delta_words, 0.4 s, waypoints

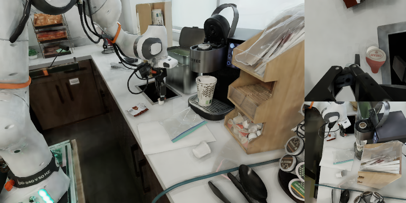R 6 442 821, 0 100 0, -20 0 98, 53. Camera 486, -4 49 87, 100 9 0

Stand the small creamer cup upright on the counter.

R right 1 down 29 away 1 ccw 1 open 1
